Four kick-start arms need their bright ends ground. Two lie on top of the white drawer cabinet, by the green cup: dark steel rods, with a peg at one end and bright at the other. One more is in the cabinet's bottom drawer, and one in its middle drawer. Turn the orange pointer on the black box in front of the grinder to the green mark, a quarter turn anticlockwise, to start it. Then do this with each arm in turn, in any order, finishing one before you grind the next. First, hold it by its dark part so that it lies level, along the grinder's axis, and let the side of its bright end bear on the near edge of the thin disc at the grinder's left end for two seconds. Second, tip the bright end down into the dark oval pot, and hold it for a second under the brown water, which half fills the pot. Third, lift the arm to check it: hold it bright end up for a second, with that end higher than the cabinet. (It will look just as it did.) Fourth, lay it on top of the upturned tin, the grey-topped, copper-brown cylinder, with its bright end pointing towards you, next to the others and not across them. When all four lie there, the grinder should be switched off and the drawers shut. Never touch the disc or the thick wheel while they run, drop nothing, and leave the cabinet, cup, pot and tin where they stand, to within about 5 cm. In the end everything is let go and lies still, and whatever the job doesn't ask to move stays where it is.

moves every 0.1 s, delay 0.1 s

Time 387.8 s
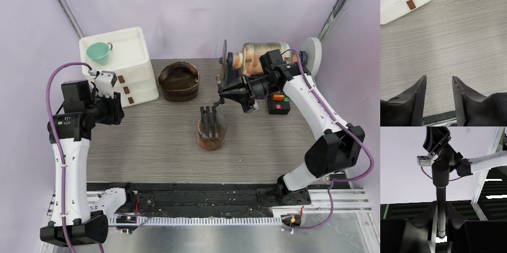C561 R518641357405528484519511403011 L432659354519566573597499476032

R492522507525494486490
R491525507526492485490
R492527507526491484490
R494528508526491483490
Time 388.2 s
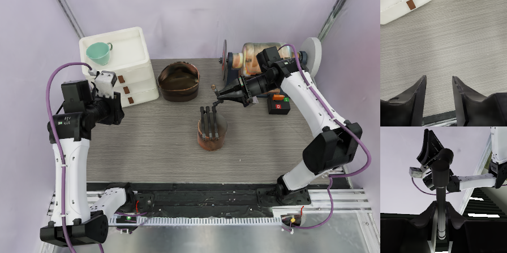C561 R516646358410541487527530409011 L432659354519566573597499476032

R496528507526490483490
R498528507526489482490
R499528507526487482490
R501528508525486482490
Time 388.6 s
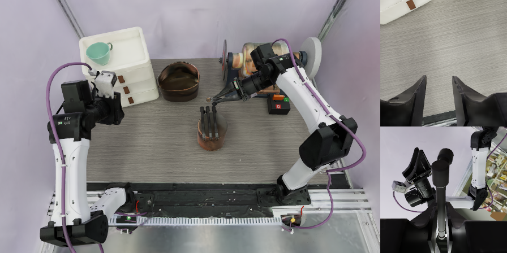C561 R515652359417555490540546421011 L432659354519566573597499476032

R502528508524486482490
R504528508524485482490
R505528508523484481490
R507526509523483481490
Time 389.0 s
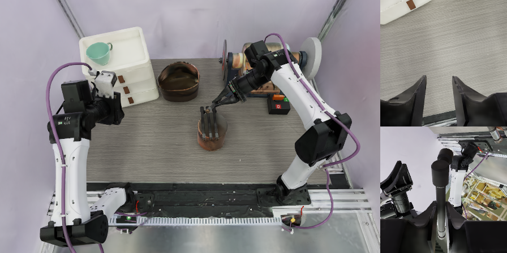C561 R515658360426567493556555438011 L432659354519566573597499476032

R508526509522482481490
R511526509522482480490
R512526509521481480490
R514525510521481479490
